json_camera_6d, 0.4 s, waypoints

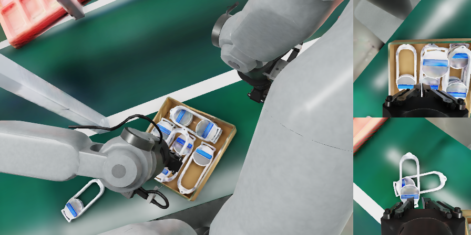R 238 -52 785, 40 24 88, -50 86 0, 19. L 3 101 796, 32 12 94, -83 -45 34, 5. Camera 865, -23 -27 -93
{"right": {"position": [0.238, -0.052, 0.785], "rotation": [0.767, 0.442, -0.466, -0.502, 0.865, -0.005], "gripper": 0.019}, "left": {"position": [0.003, 0.101, 0.796], "rotation": [-0.463, 0.885, 0.049, -0.826, -0.451, 0.339], "gripper": 0.005}}

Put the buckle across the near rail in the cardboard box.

{"right": {"position": [0.274, -0.026, 0.811], "rotation": [0.763, 0.446, -0.469, -0.507, 0.862, -0.006], "gripper": 0.014}, "left": {"position": [0.011, 0.110, 0.825], "rotation": [-0.452, 0.891, 0.042, -0.833, -0.438, 0.338], "gripper": 0.000}}
